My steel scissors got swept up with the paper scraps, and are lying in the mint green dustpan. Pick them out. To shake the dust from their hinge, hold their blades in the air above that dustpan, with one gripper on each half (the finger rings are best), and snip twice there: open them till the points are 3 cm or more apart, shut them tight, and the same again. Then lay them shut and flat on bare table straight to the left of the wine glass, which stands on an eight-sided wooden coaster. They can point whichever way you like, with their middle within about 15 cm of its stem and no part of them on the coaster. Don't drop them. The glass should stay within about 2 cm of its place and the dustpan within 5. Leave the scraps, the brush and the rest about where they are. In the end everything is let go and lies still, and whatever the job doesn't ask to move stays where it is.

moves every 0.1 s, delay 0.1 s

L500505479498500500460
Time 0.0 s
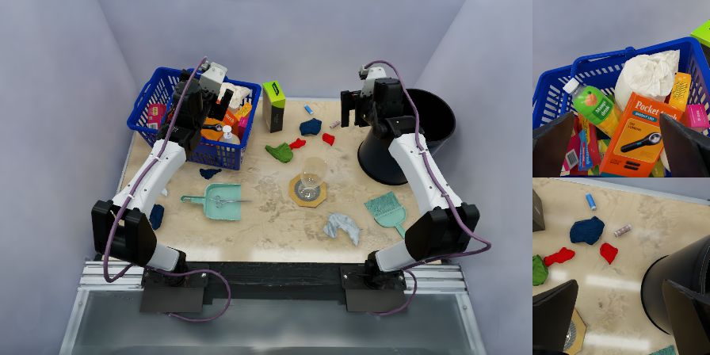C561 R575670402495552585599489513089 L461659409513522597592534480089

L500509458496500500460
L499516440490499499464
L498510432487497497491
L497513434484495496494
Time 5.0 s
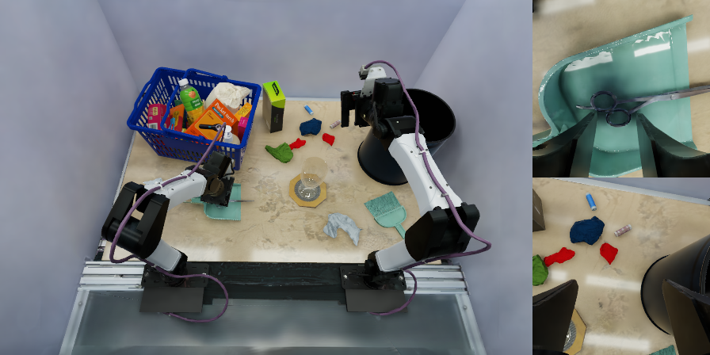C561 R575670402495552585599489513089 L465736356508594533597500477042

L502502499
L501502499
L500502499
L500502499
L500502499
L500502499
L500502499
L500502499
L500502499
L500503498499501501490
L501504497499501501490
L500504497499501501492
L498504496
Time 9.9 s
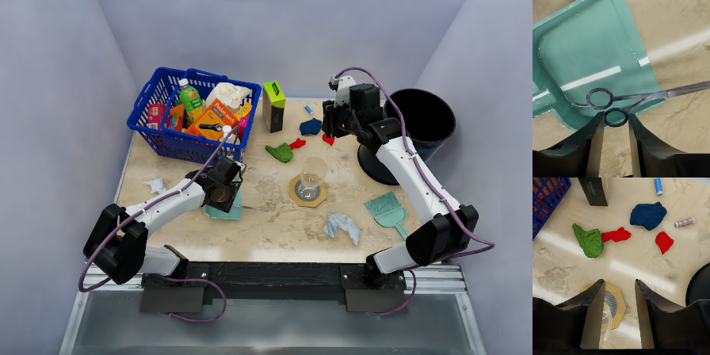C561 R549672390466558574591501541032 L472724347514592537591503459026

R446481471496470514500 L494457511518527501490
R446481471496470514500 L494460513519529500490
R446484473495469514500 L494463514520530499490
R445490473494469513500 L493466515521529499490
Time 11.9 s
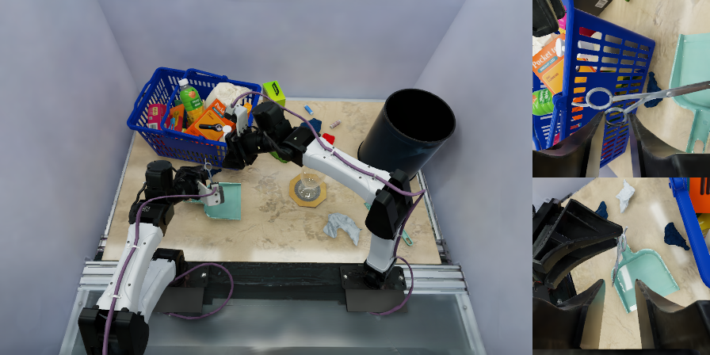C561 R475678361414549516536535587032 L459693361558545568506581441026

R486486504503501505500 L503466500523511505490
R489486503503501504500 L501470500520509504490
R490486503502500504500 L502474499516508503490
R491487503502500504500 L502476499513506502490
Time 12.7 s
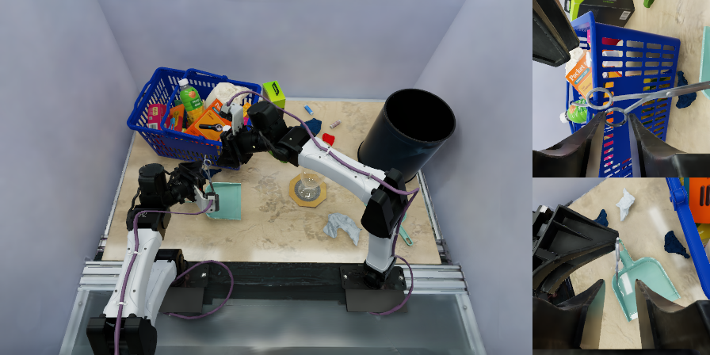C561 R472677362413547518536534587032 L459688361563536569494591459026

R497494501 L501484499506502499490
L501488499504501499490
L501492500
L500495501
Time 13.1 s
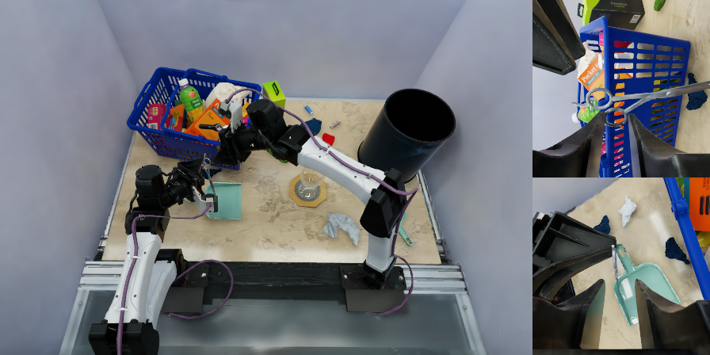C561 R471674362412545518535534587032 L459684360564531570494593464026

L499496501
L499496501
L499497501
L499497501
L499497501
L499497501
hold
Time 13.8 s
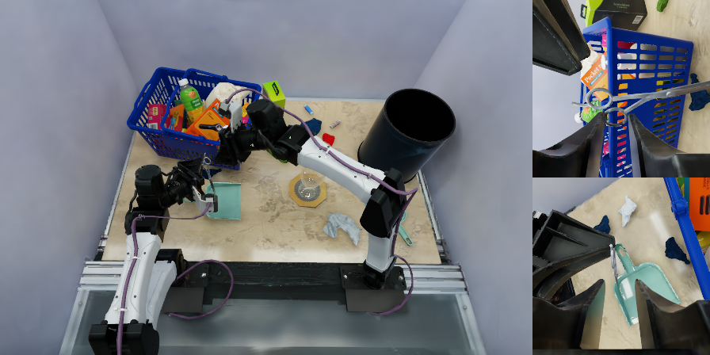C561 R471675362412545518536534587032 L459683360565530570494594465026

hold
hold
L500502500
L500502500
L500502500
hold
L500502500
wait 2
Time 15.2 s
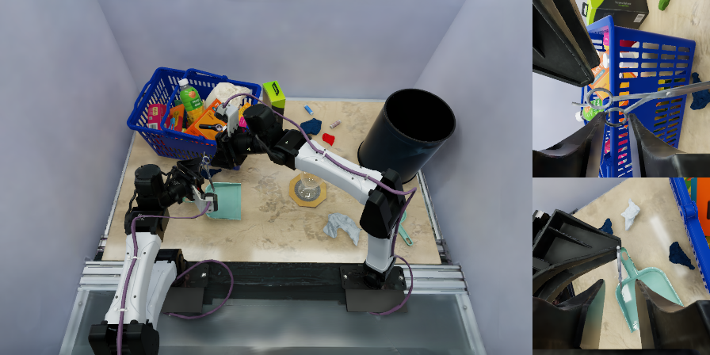C561 R467676360411542518534533588032 L459682361564530571495594465026

R490501506502502503495
R490504507501502502500
R491502506
R490497505502502502500
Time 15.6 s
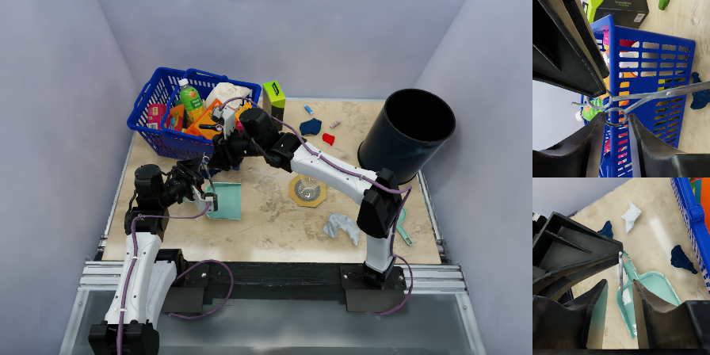C561 R465678361411542519534533588027 L459682361564530571495594465026

R489493504502502503500
R491491504502502503500
R494493503502502503500
R496495503502502502500
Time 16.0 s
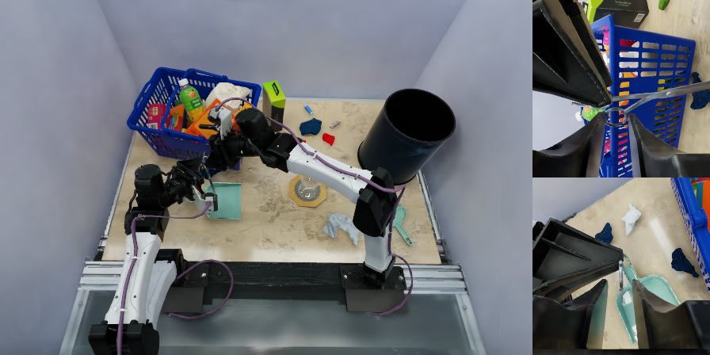C561 R463679361411542519534533588027 L459682361564530571495594465026

R497495503502502502500
R497495503
R497495503
R498495502
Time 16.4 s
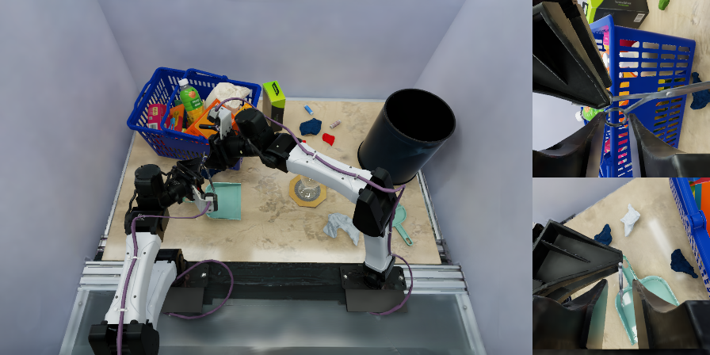C561 R463678361411541520535532588027 L459682361564530571495594465026

R498496502
R499498501
hold
hold
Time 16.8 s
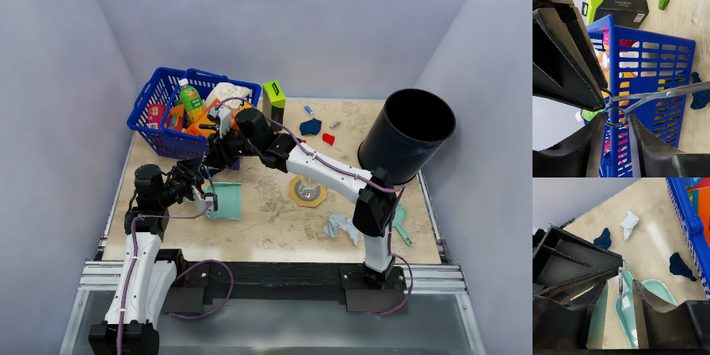C561 R462677362411540521535532588027 L459682361564530571495594465026

hold
hold
R501501500499499500473
R501500500500499500473
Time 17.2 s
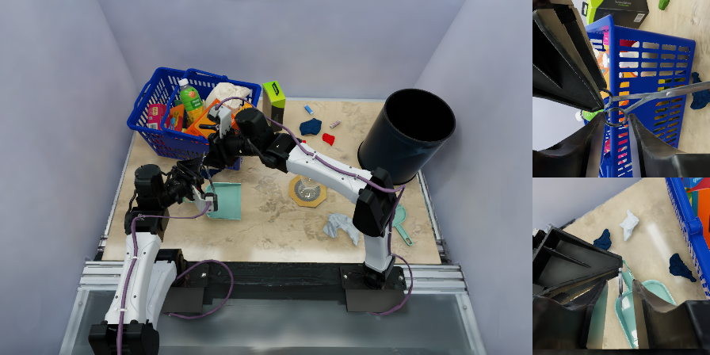C561 R462677362411540522535532588021 L459682361564530571495594465026

R501501500500499500484
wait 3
R504498498501500503497 L498501500497498494490
R507497497502501506496 L496501500495495487490
R511495496503502509496 L496501500492493480490
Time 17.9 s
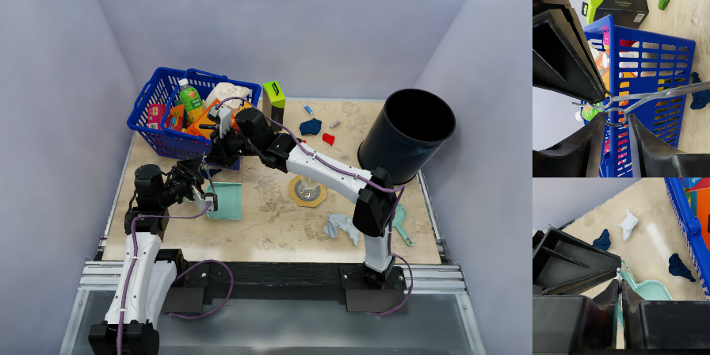C561 R462678362411539522536532588004 L458683361564530571496593464026

R515491495505504511496 L497498500492492475490
R517484494506505513496 L497494501494492473490
R517480494508505513496 L497491501495491472490
R513481495507504511496 L498491501497493477490
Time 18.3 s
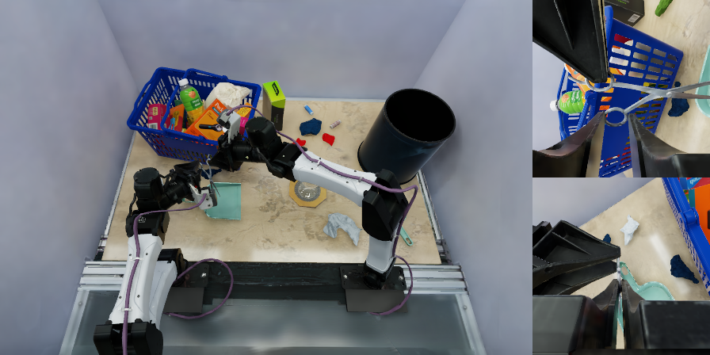C561 R465679361408531525535534587004 L457686360563526573518587454026

R510483497505503509496 L498490502498494482490
R507486498504503506496 L499490502500497488490
R506489498503502504496 L501491501501499492490
R502492499501500500496 L503492501505503501490
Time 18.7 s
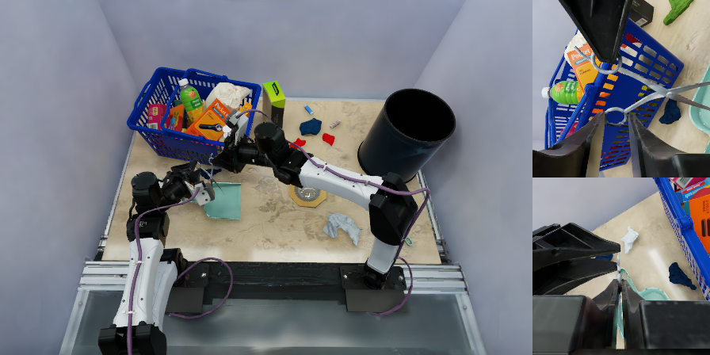C561 R467677361407523528535533588004 L456685361561520577533581452026

R498495499499499496496 L505492500507506509490
R494497500498498492496 L507492500510509517490
R491499502497497490496 L507492501511510522490
R493502501498498491496 L505495500509508519490
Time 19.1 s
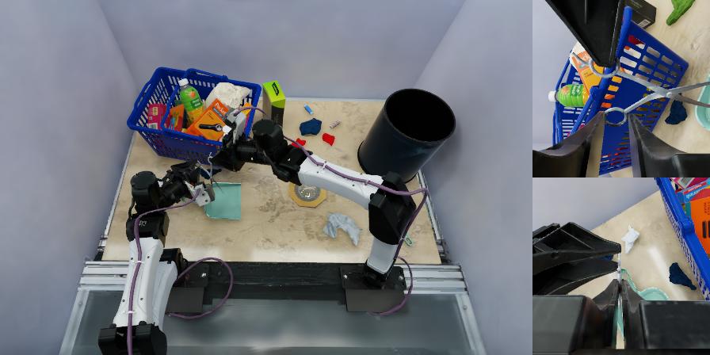C561 R466676361407526527534533588004 L456683361562520576527586456026

R494505500497498492496 L505499499507508518490
R494505499497498492496 L505500498506508517490
R493503500497498492496 L505498498507508518490
R494503500498498492496 L506498498507508519490
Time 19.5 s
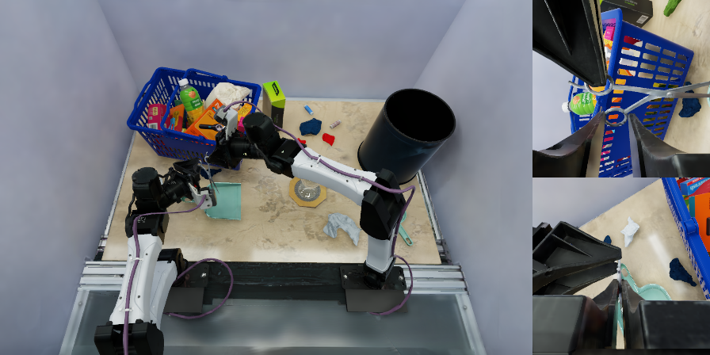C561 R463677362409534523535533588004 L457683361563525573510591460026

R494504500498498491497 L506499497507508519490
R496503499498498493496 L505500497505506515490
R498501499499499495496 L503499498504504510490
R501500498 L503500498502503506490
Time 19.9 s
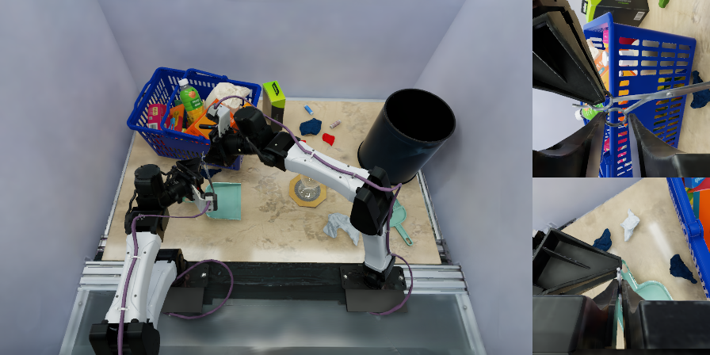C561 R461678363411541520534533588004 L458683361563530571494594465026

R501499498 L502499498502503504490
R501498498 L502498499502502504490
R501498499 L502498499502502504490
R501498499 L502498499501502503490
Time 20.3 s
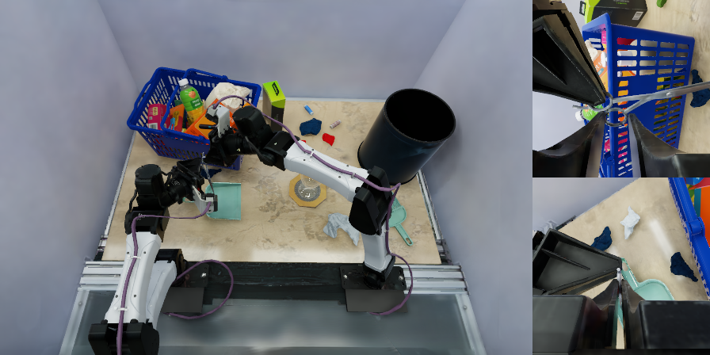C561 R461678363411542519535533588004 L458683361563531571492594466026

L501499499501502502490
hold
hold
hold
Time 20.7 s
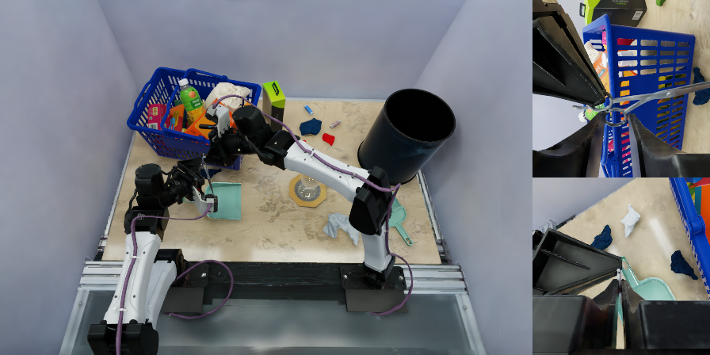C561 R461678362412543519535533588004 L459683361563532570489594467026

hold
hold
R503497499502501504496 L499499500497497492490
R507495498503503508496 L497499500494495484490
R511493497505504511496 L497499500492492477490
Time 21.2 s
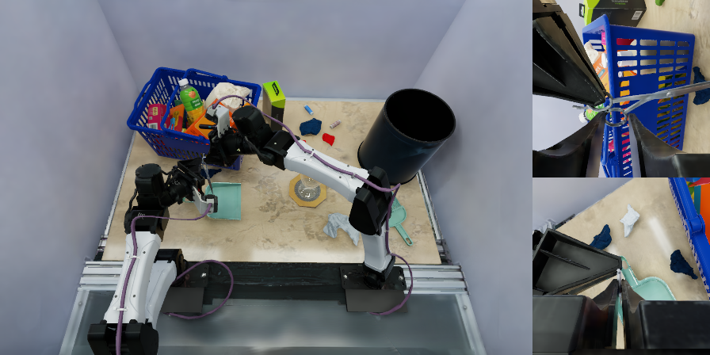C561 R462678362412542520535533588004 L458683361563532570489594466026

R514490496505505513496 L496498500490491471490
R515487496506505514496 L496497501491489468490
R515484497507504516496 L495496502491488467490
R513485497506504514496 L496495501492490471490
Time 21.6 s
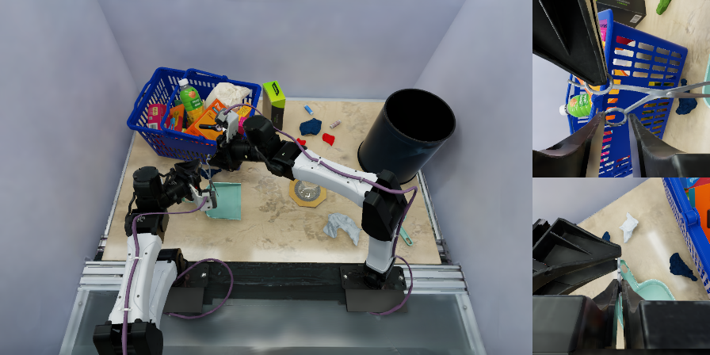C561 R465678361409533525536533587004 L457685360564527572511590457026

R511485498505503513496 L497494502494491475490
R507486500503502509496 L498493502497494481490
R506490500502501507496 L500495501498496486490
R500493501500499502496 L502494500502500496490
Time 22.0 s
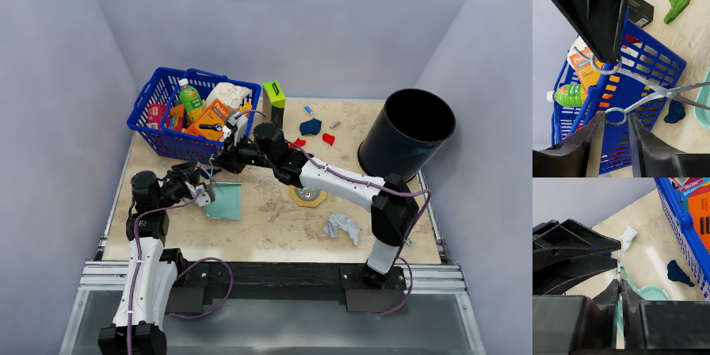C561 R467677360408525529536532588004 L456684361562520576529584454026

R496495502499498499496 L504493500505504505490
R493497503497497495496 L505493500508507513490
R490499504496496493496 L505493501509508518490
R492502503496497494496 L505497500506507515490
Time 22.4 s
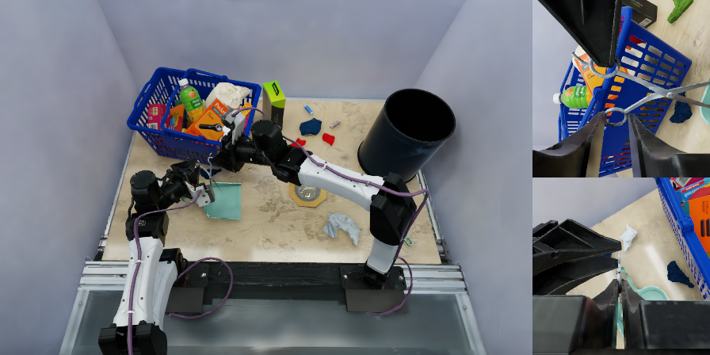C561 R466675361408528528536531588004 L456683361562520576523588458026

R494506502495497494496 L506502498504507514490
R494507501496497494497 L506503497504506514490
R493506501496496494497 L506502497504506514490
R493505502496496494497 L506501498504505515490
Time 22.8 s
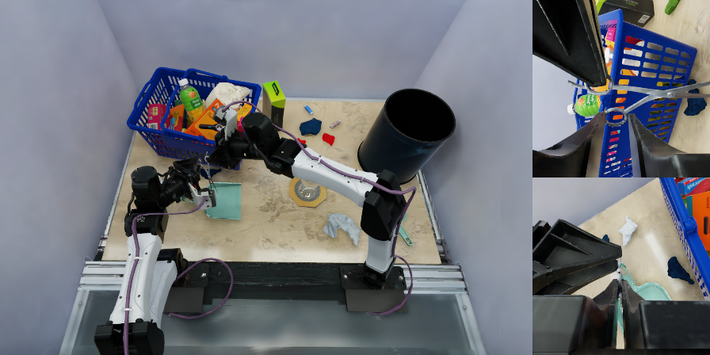C561 R464676362410535525537531588004 L457682361564525573506593463026

R492506502496496494497 L505502497504505515490
R494505501497497495497 L504502498503504511490
R496504500498497498497 L502503498501502506490
R499503500 L502503498
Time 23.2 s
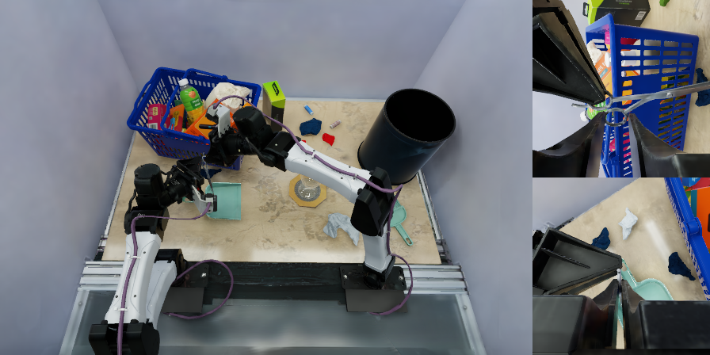C561 R462677362412542522537532588004 L458682361564531571490594468026

L501501499
L501501499
hold
hold
hold
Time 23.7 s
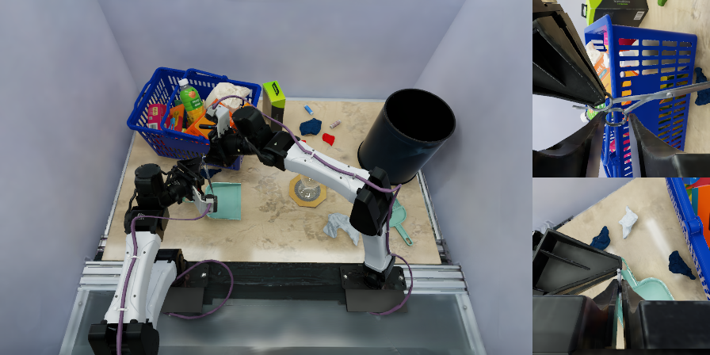C561 R461678362412542521536532588004 L459682361564531571489594468026

hold
hold
hold
hold
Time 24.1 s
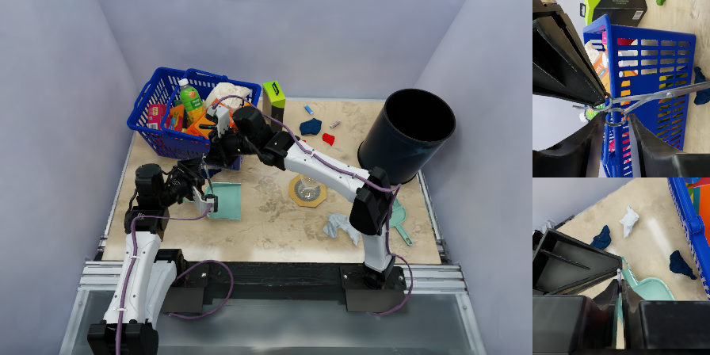C561 R461678362412543520536532588004 L459683361563532571489594467026

hold
hold
L499500500499500499514
L498500500500500499514
L493497494500500499513
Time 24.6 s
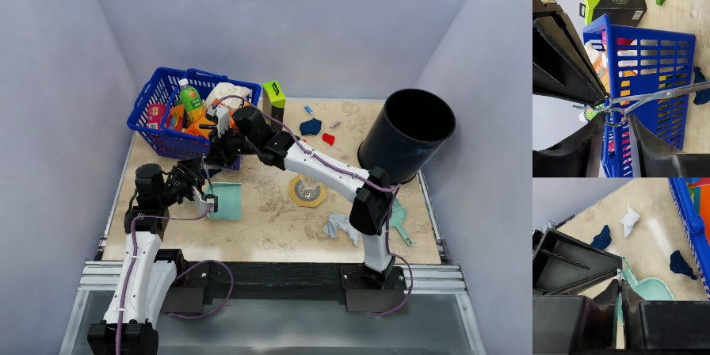C561 R462678362412542520535532588004 L459683361563533570489594467031

L488493489
R505500498 L480490490501497499507
R512502498 L473489495500492500507
R524506496508496493497 L469489501500489500506
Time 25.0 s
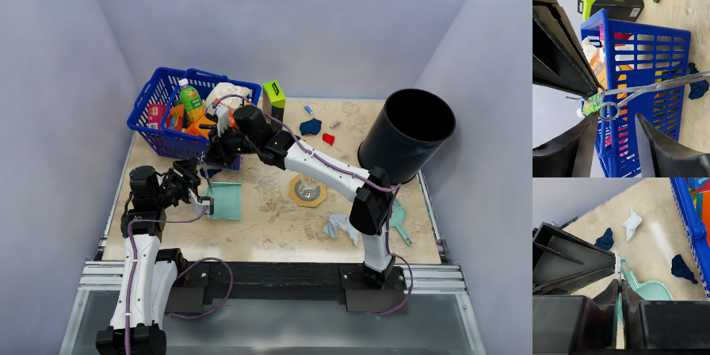C561 R461677362410540518533532589004 L455682358562532571490594466042

R536505493516491487497 L467491505500487500500
R544497491526484484497 L465493506500486500500
R552494490532481481497 L464492506500486500500
R555500491534479479496 L474493505500490500500
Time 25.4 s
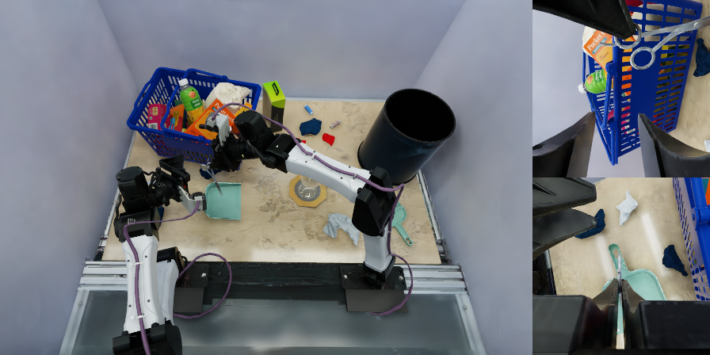C561 R466682360413547515525517595004 L446679359553532579494594465045

R556510493535478476497 L484495504501494500500
R555520496535478475497 L493497502
R554525498536479474497 L494498502
R553526501537480474497 L494498502
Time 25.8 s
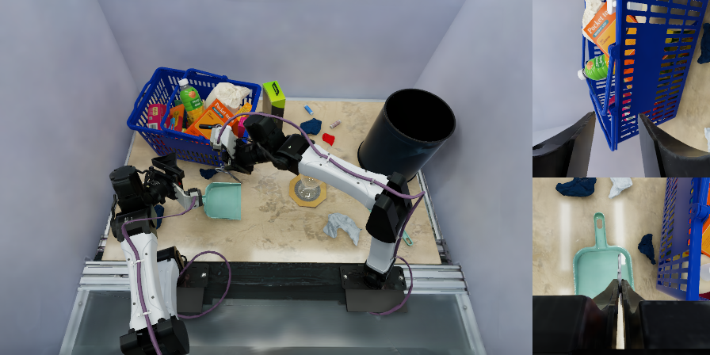C561 R476683358418556512502482598004 L442678360548533581496594465045

R550522503538481475497 L494498502
R546519504539480475496 L495498502
R543518505540481476496 L496498502
R540519504539481476496 L498498502
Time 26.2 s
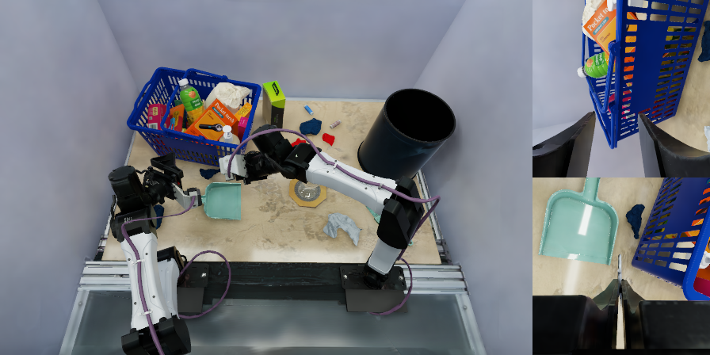C561 R487692359427567516476453585004 L441678360547533582497594465045

R536520502538481477497 L498498502
R532517504538482479496 L500497501
R529515506538482480496 L500497501
R528514507538483480496 L500497501
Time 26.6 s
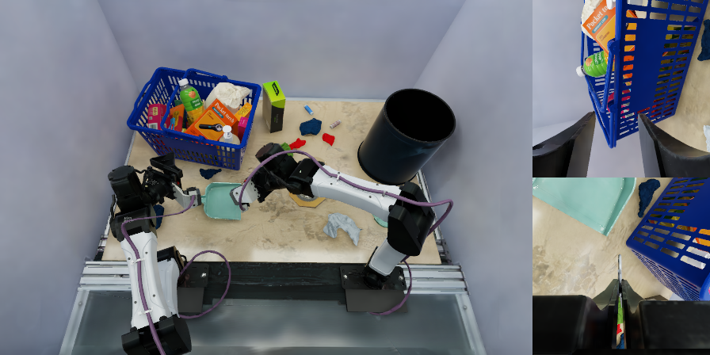C561 R495701357438574524449438559004 L441679360547533582497593465045

R526512508538483481496 L500498500
R524519504524491490496
R522525501511498499496
R521528501504503502496
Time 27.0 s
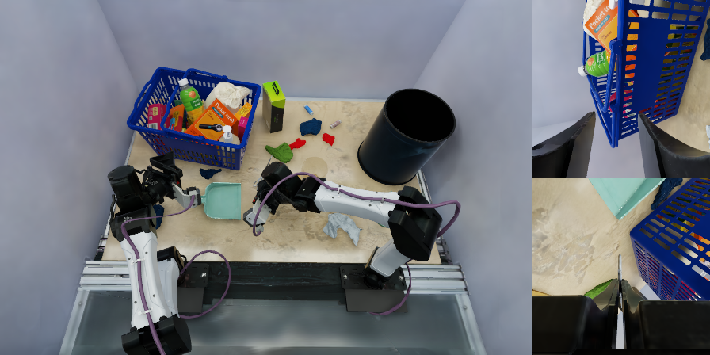C561 R501711356443576533431435531004 L441678360547532582497594465045

R520527503502504502496
R518524505502504501496
R517524506501504500496
R516525503500504498496
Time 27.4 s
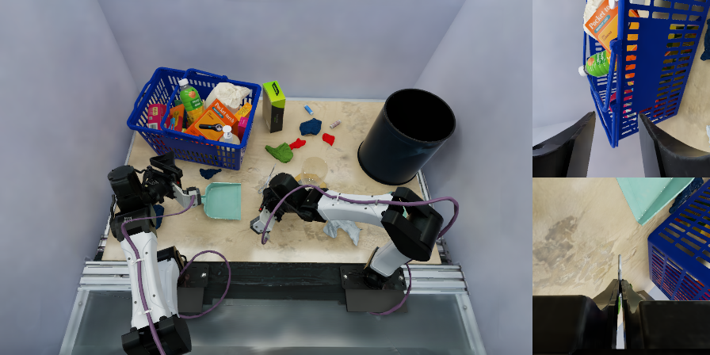C561 R505720355442574534433432531004 L441678360547532582497594466045

R516529501499503496496
R517528500498503494496
R517525500498503494496
R516521500498503494496
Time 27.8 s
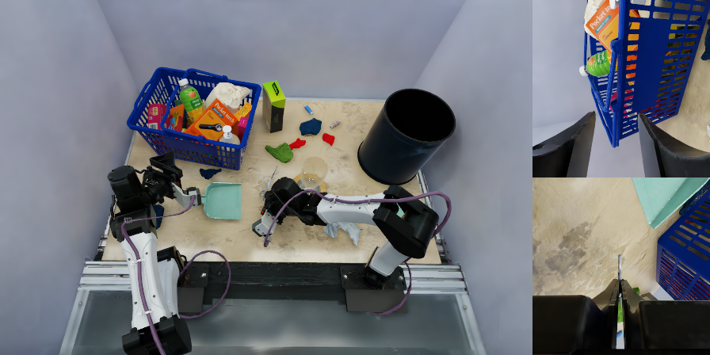C561 R506726355442573535433432531004 L441678360547532582496594466045

R516520500498503494496
R516519500498503494496
R516519499498503494496
R517519499498503494496
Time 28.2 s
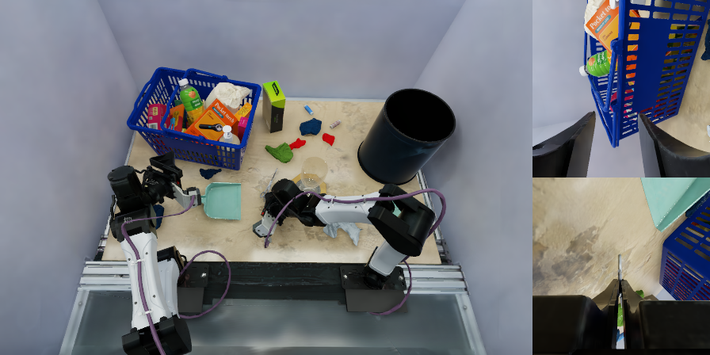C561 R506728355442574534433433531004 L441678360547532582496594466045

R517519499497503494496
R517517499497503494496
R516515499498503494496
R516513499498503494496
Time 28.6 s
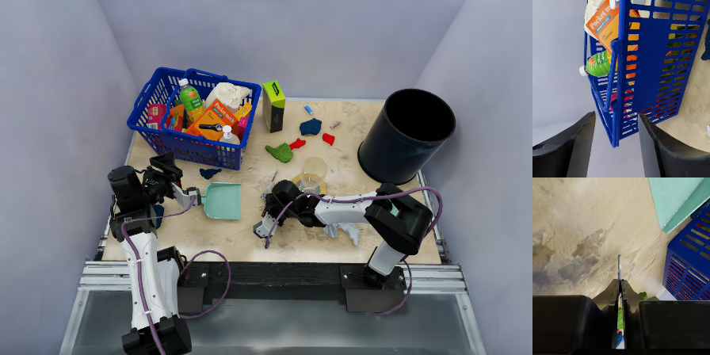C561 R507730355442574534433433531004 L441678360547532582496594466045

R516513499498503494496
R516513499498503493496
R516513499498503494496
R515512499498503494496
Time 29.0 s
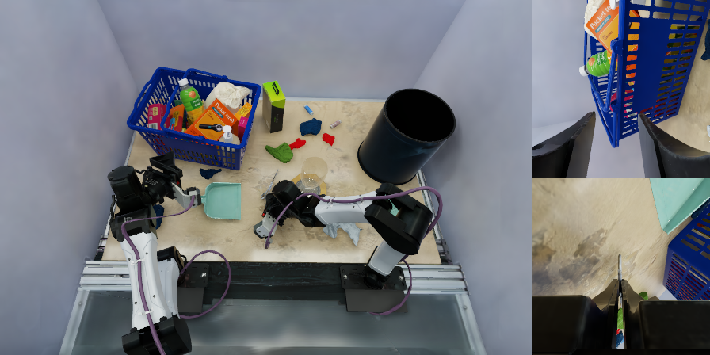C561 R507730355442574534433433532004 L441678360547532582496594466045

R514510499498503494496
R511508499498503495496
R510508498498502495496
R509508498498502496496
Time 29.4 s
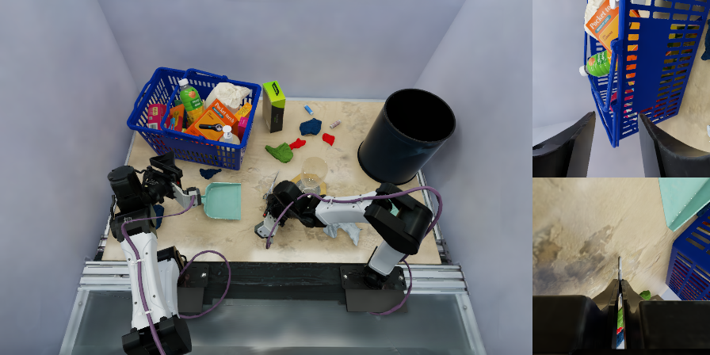C561 R508731356443575535432434532004 L441678360547532582496594466045

R508507497498502496496
R507507496497501496496
R507507496497501497496
R505506496497501497496
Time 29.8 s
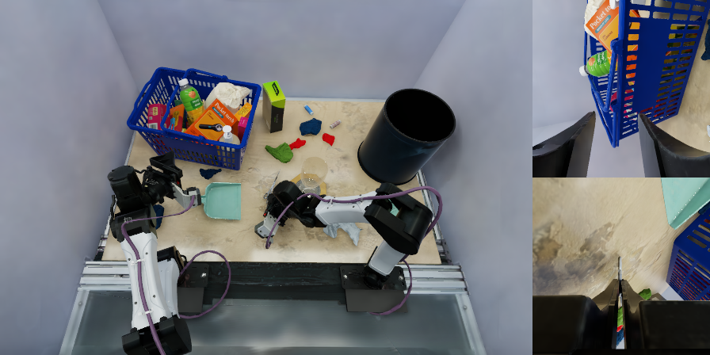C561 R509731356444575536432434532004 L441678360547532582496594466045

R505506496497501498496
R505506496497501498496
R505506496497501498496
R505506496498501498496
R505506496498501498496
R504506497498500498496
R504506496498500498496
R504506497
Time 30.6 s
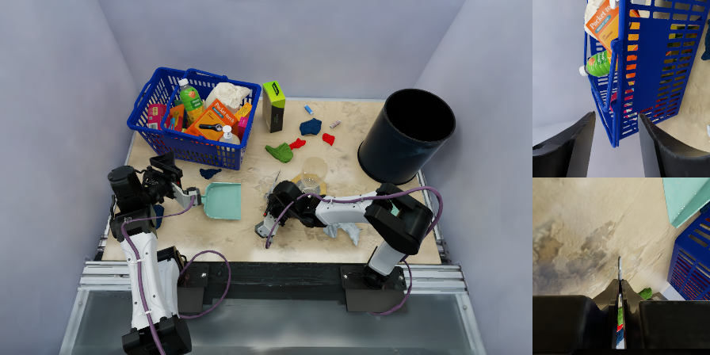C561 R509731356445575536432435533004 L441678360547532582496594466045

R504505497
R503505497
R503505497
R503505497
R503505497
R503505497
R503505497
R503505497
R503505497
R503505497
R503505497
R502502498498500498517
R502499498498500498517
R499496500499499500530
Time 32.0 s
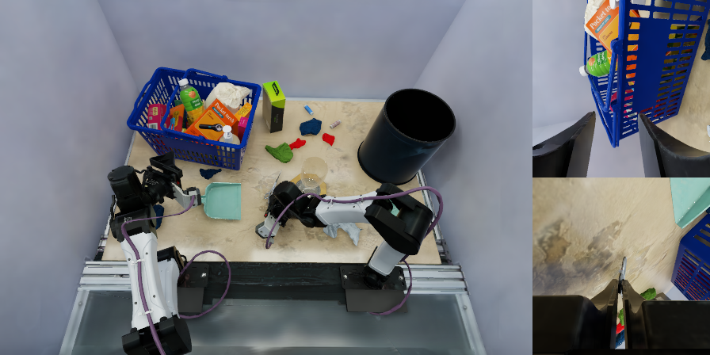C561 R512734354450580533429440536012 L441678360547532582496594466045

R482479511506498508517
R482478511507498509527
R484481510506498508516
R486482509506498507522
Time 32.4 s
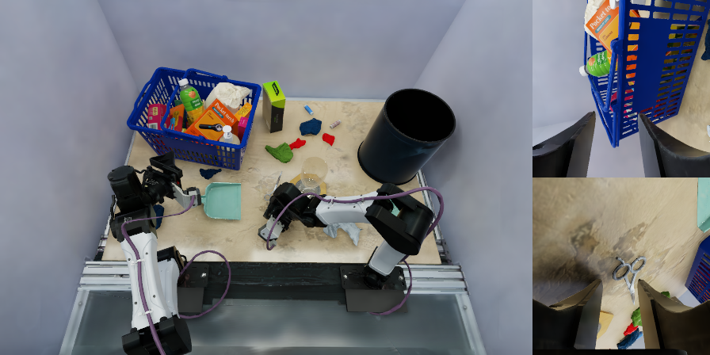C561 R513735353451581532428442538042 L441678360547532582496594466045

R488484507505498506513
R493483504505498506509
R499484501504498505500
R498470499504498505500
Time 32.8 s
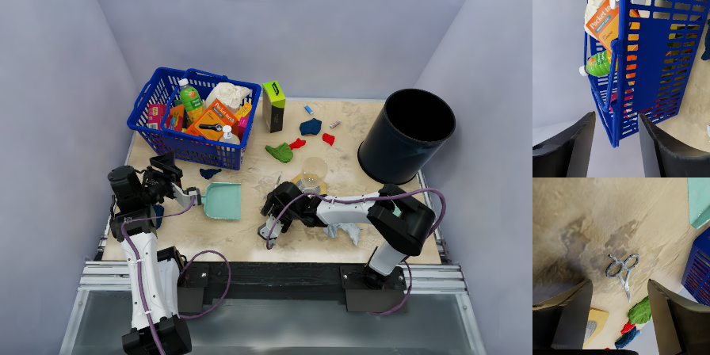C561 R513734353450580533429441537058 L441678360547532582496594466045

R495457498504498505500
R489443499505498507500
R479430503508497510500
R469430511511497515500
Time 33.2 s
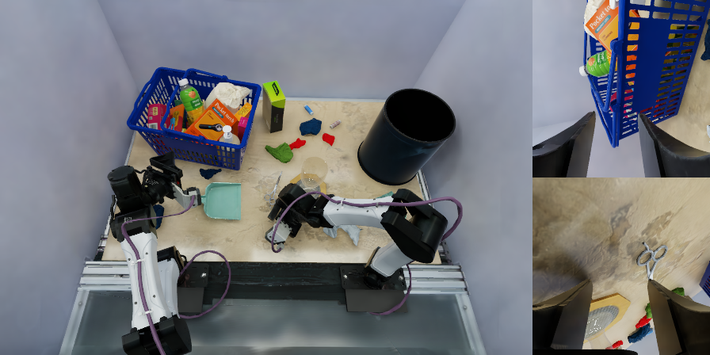C561 R521732348459587527424451542059 L441678360547532582496594466045

R465439515513497516500
R466453514512497516500
R467459515512497515500
R464458517513497517500
